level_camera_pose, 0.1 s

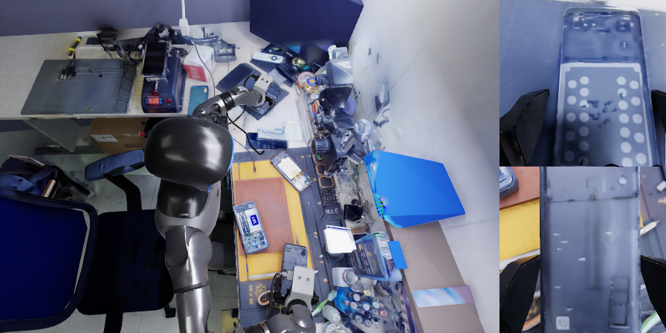R 120 719 -36, 8 87 49, 98 1 -19, 71. L 68 785 657, 41 70 59, 82 0 -57, 81. Camera 800, 0 92 40, 100 0 0
R530680241508587549598501481071 L517696414541570559582500443081

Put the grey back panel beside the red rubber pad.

R530680241508587549598501481030 L517697414542570558581500442082
